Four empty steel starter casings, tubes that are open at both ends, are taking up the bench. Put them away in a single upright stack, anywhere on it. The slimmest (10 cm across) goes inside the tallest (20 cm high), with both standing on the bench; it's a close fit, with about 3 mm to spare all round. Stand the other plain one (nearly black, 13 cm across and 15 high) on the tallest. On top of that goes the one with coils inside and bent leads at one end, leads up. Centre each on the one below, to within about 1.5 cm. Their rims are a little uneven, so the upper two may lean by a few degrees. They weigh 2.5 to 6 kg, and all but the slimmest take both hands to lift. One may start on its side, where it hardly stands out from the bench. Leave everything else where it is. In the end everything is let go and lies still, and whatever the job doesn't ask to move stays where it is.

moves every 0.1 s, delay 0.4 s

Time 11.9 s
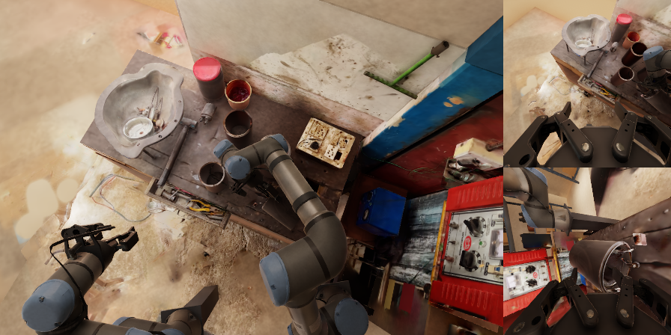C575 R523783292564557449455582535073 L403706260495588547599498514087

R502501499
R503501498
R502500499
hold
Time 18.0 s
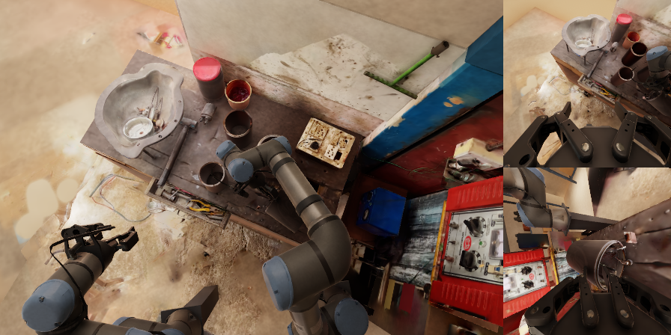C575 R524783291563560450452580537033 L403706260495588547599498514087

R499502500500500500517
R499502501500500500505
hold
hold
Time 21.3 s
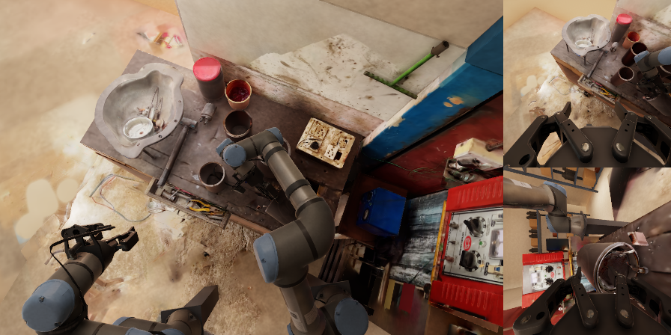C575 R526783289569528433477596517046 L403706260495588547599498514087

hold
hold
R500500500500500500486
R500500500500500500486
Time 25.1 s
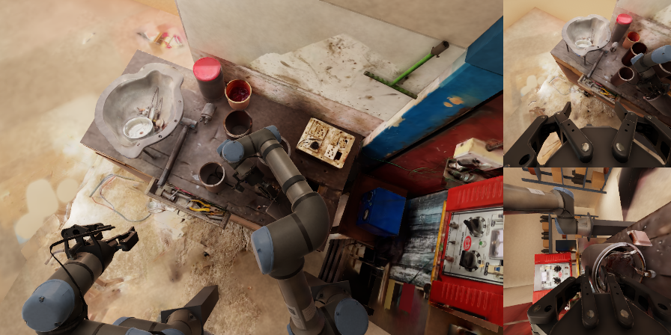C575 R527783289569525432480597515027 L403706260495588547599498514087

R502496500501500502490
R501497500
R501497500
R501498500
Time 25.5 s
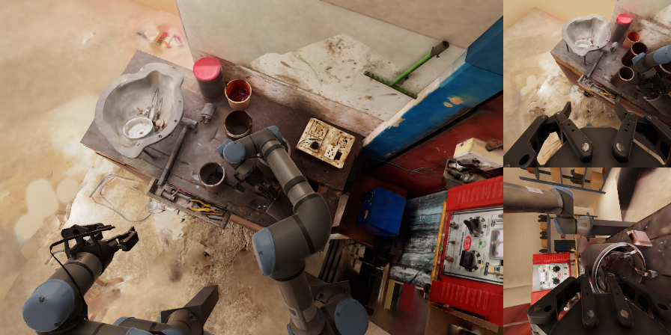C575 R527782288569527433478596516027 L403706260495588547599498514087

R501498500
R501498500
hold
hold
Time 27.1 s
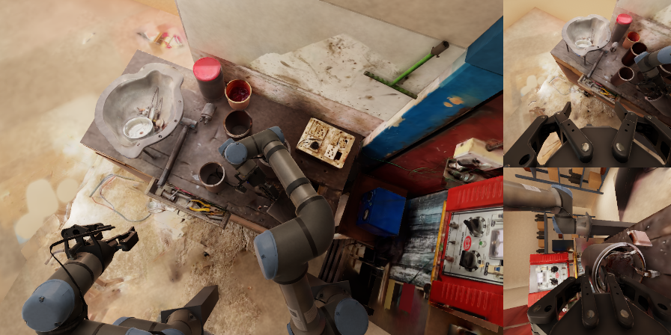C575 R528781288568531433475595518027 L403706260495588547599498514087

R503498498
R502498498501500502490
R502498499501500502490
R502498498502500502490
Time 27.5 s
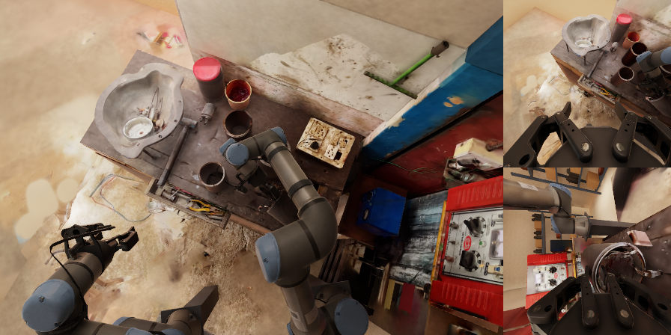C575 R529780287567533434473594520027 L403706260495588547599498514087

R502498498
R502498498502501502490
R502498499
R502499499
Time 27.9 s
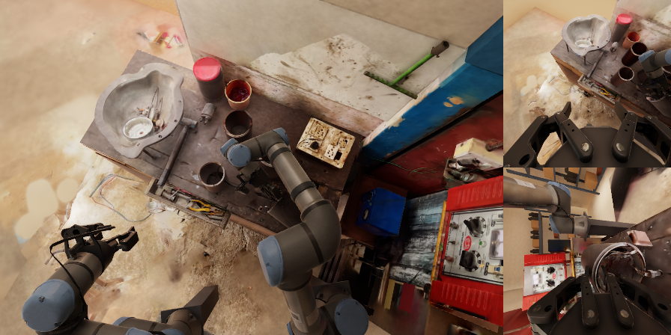C575 R529779287566535434471593521027 L403706260495588547599498514087

hold
hold
hold
hold
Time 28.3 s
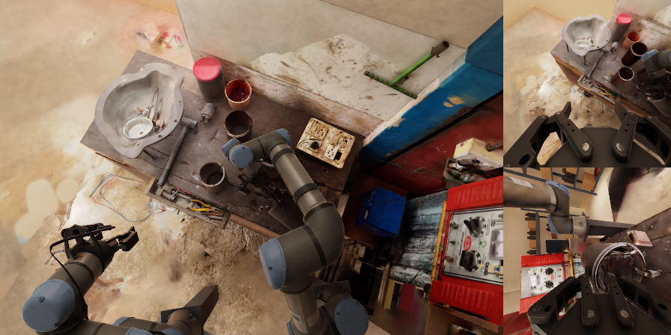C575 R530779286565538434470592523027 L403706260495588547599498514087

hold
R501499499500500501490
R501499498501500502490
R502498498
R502498498502500502490
R502498498
R503498498502500502490
R503498498501500502490
R503498498502500503490
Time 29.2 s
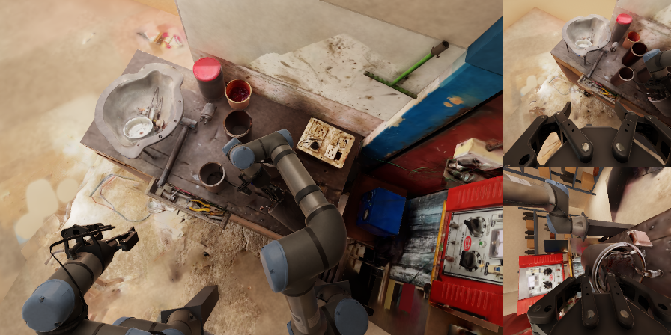C575 R531778286565540435468592524027 L403706260495588547599498514087

R503498498502500503490
R503498498502500503490
R502498498
R502498498502500502490
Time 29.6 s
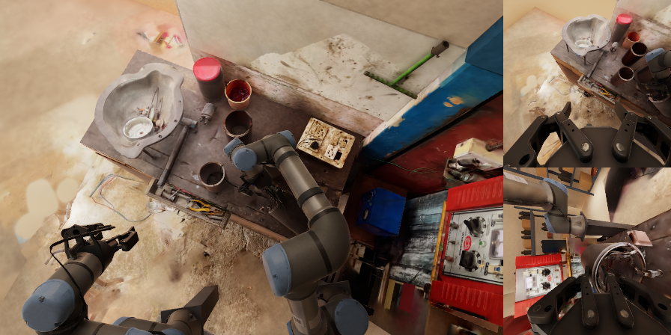C575 R532777285564543436465590526027 L403706260495588547599498514087

R503498497502500502490
R503498497502500503490
R503498498501500503490
R503498498501500503490
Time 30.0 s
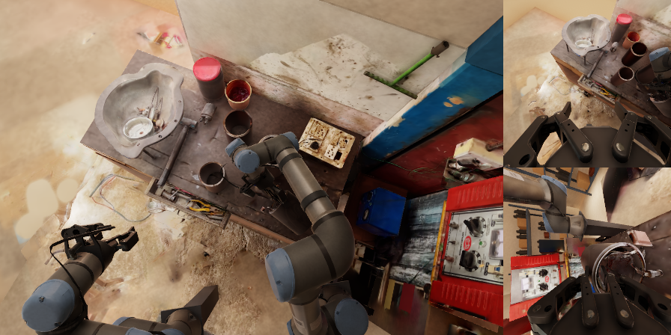C575 R532777285563546437463589528027 L403706260495588547599498514087

R503498498502500503490
R503499497502500502490
R502499497502500502490
R502499498
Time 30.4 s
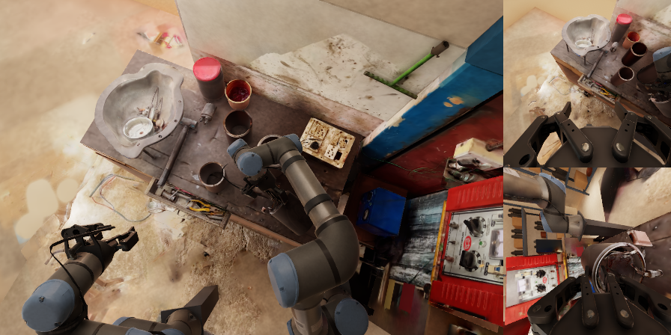C575 R534776284561550438460587530027 L403706260495588547599498514087

R502499499501500502490
hold
hold
hold
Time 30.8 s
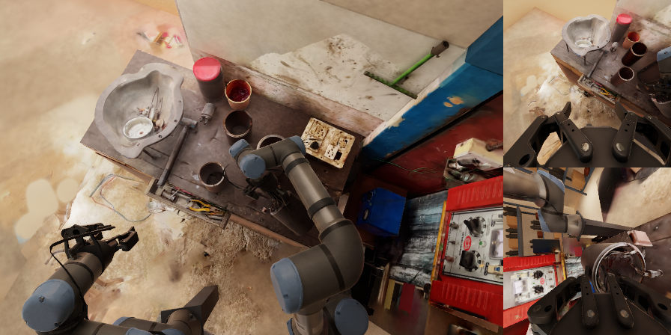C575 R535775283560553439457585532027 L403706260495588547599498514087

hold
R500500499
hold
R501500498501501501490
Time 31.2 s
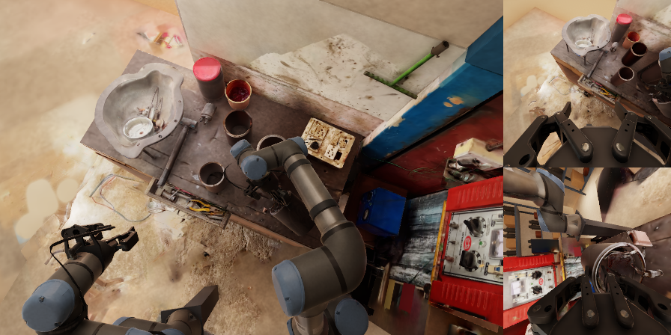C575 R535775283559554440457584532027 L403706260495588547599498514087

R502499498501501502490
R503499497502500503490
R503498497502500503490
R504498497502500503490
R504498497502500503490
R504498497502500503490
R504499497502500503490
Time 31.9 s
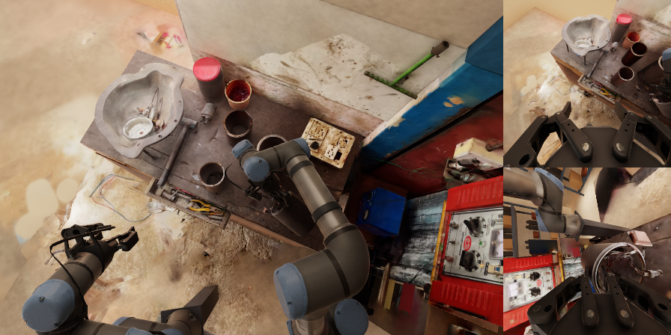C575 R536774282557557441454582534027 L403706260495588547599498514087

R504499497502500503490
R504499497502500503490
R504499497502500503490
R504499497502500503490
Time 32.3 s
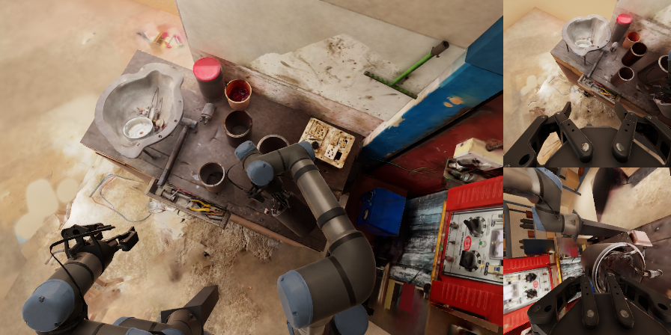C575 R537773281555560442451579536027 L403706260495588547599498514087

R504499497502499503490
R504499497502499503490
R502500498
R502500498501500502490
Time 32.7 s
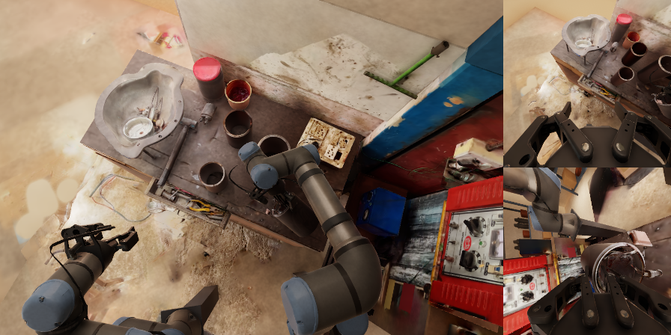C575 R539773280553564444448577538027 L403706260495588547599498514087

R502500498501500502490
R503500498
R502500498502500502490
R502500498
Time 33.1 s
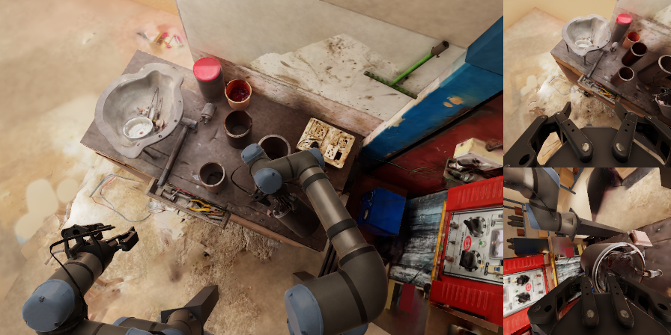C575 R539772279552566446446574539027 L403706260495588547599498514087

R502500498502499502490
R502500499
R502500499
R502500499501500501490
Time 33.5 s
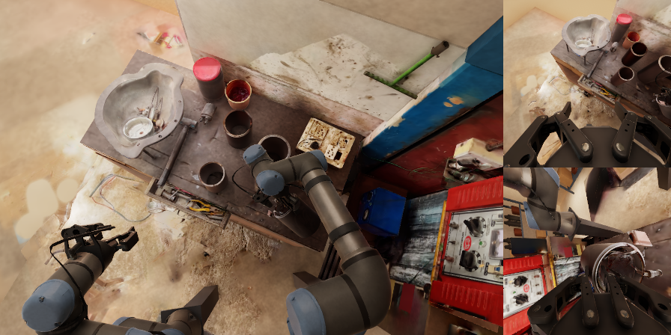C575 R540772278550569447444572541027 L403706260495588547599498514087

R502500498
R502500498501500502490
R502500498
R502500498501499502490
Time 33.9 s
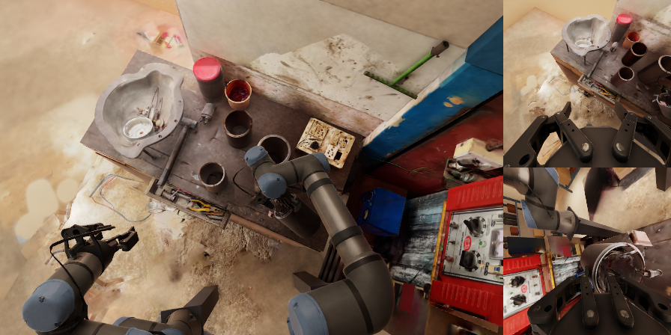C575 R541772278550570448443571541027 L403706260495588547599498514087

R502500498
R502500498501499502490
R502501499
R502500498501500502490
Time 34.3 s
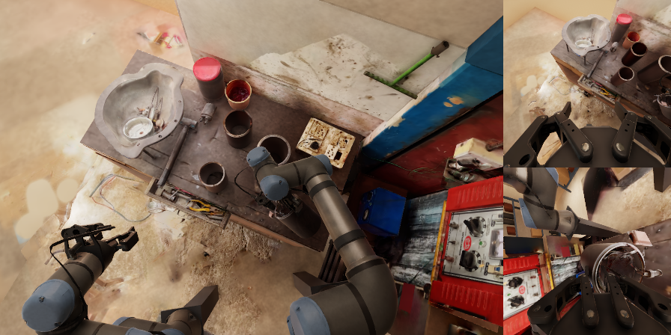C575 R542771277548571449441569542027 L403706260495588547599498514087

hold
hold
hold
hold
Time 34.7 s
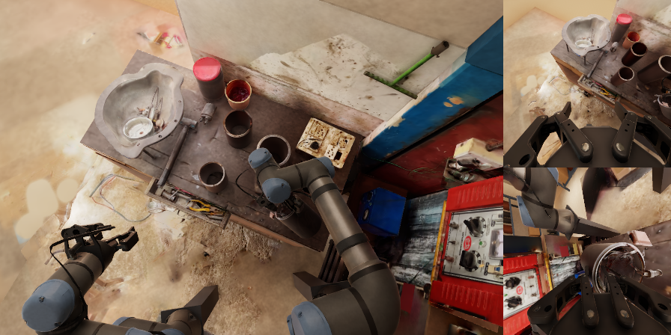C575 R542771277547573451440568542027 L403706260495588547599498514087

R500501500
R501501499
R502501499501500501490
R503500498501499502490
R503500497502499503490
R503500497502499503490
R504500497502499503490
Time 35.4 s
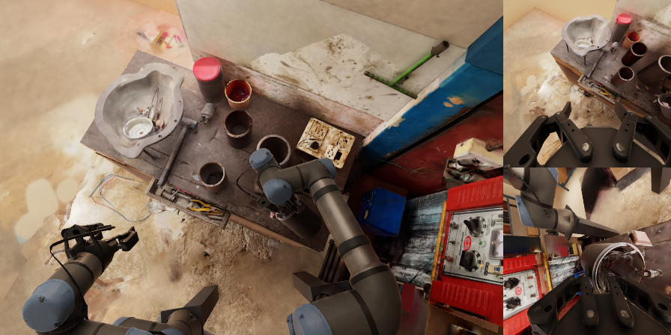C575 R543771276547574451439567543027 L403706260495588547599498514087

R504500497502499503490
R504500497502499503490
R504500497502499503490
R504500498502499503490
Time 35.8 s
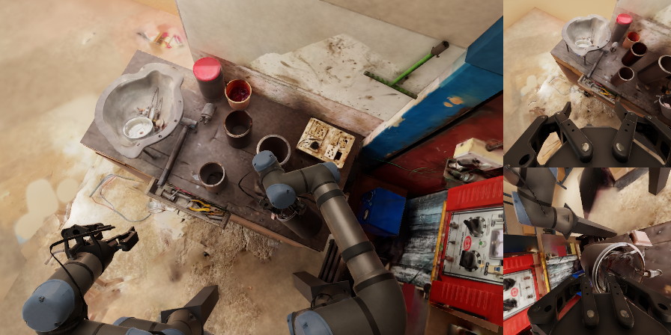C575 R544771275545577454436563544027 L403706260495588547599498514087

R504501497502499503490
R504501497502499503490
R504501497502499503490
R504501498501498503490
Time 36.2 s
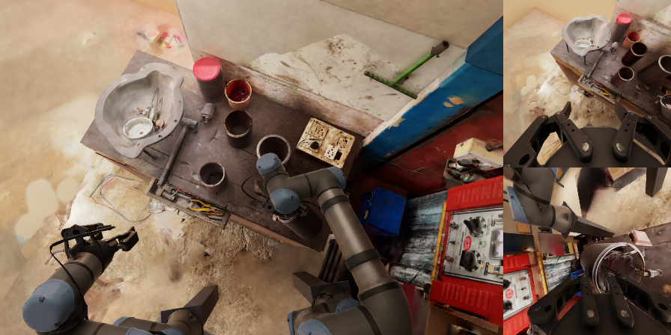C575 R545770274542579456433560544027 L403706260495588547599498514087

R504501498501498503490
R504501498501498503490
R504501497502499503490
R502501498
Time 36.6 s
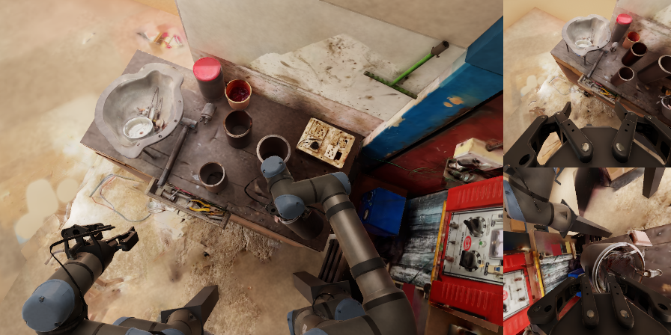C575 R547770273540582459430556545027 L403706260495588547599498514087

R502501498501500502490
R502501498501499502490
R502501498
R502501499501499502490
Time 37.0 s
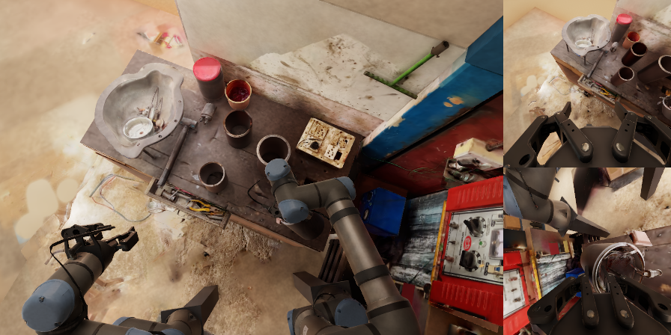C575 R548770272538584461428553544027 L403706260495588547599498514087

R502501499
R503501499501499502490
R502501499
R502501499501499502490
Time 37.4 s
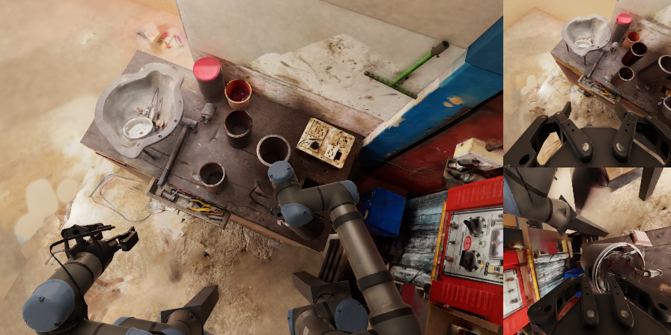C575 R549770272537585463426551544027 L403706260495588547599498514087

R502501499
R502501499501500502490
R501501499
R502501499501499502490
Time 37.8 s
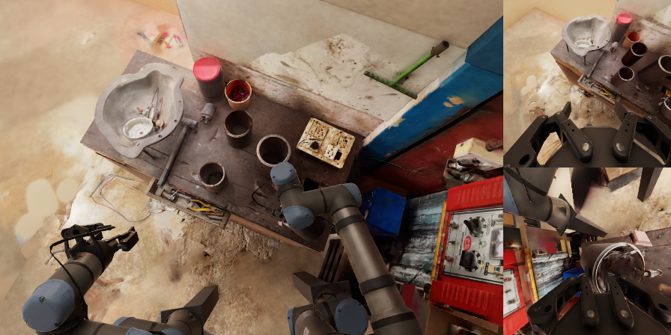C575 R550770272535586464425549544027 L403706260495588547599498514087

R502501499
R502502499501499502490
R502502499
R502501499501499502490
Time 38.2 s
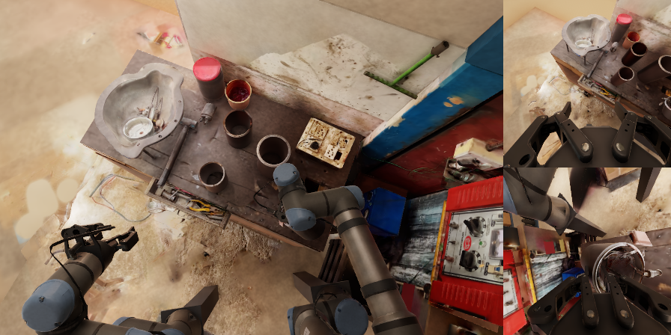C575 R550770271534587465424547544027 L403706260495588547599498514087

R500500500500500500490
R500500500
R499499500
hold
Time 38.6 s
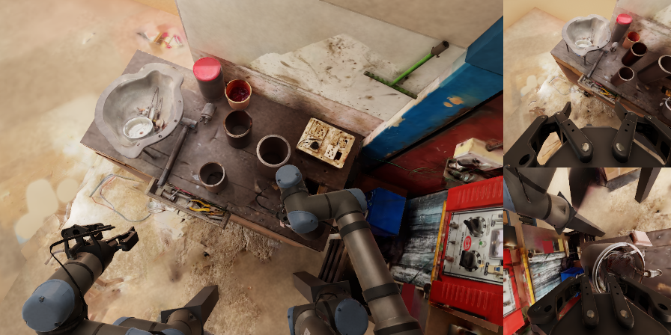C575 R551770270533588466423546544027 L403706260495588547599498514087

hold
hold
R500499500500499501490
R501499500501499502490
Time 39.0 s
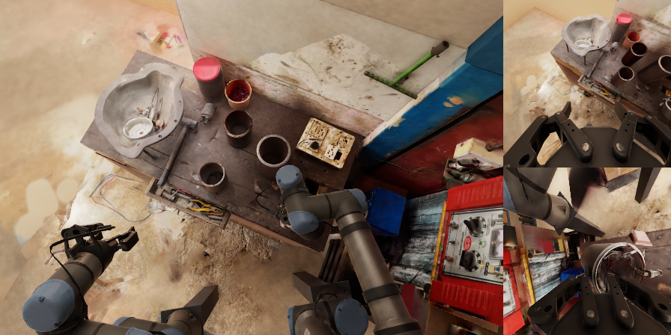C575 R551770270533588466423546544027 L403706260495588547599498514087

R502499500
R500500500500500500490
hold
R495500503
R495500503
R496500503
R498500501
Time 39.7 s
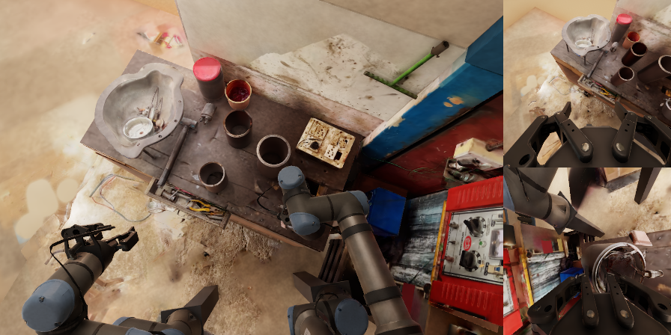C575 R552770270532588466422545543026 L403706260495588547599498514087

hold
hold
hold
hold
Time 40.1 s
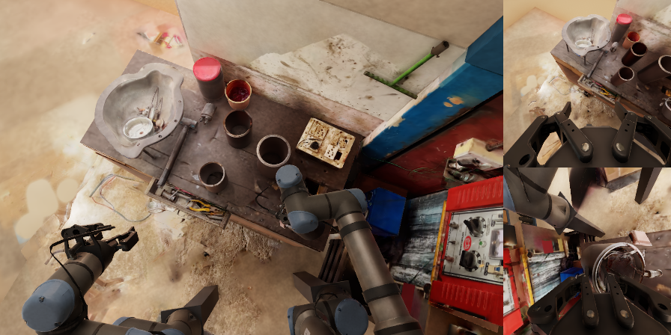C575 R551770271532588466422545543027 L403706260495588547599498514087

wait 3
R499500501
R500500500
R502500500501500502490
R503500499502500503490
R504500498502500503490
R503500498502500503490
R503500499502500503490
R504500498502500503490
R504500499502500503490
R504500498502500503490
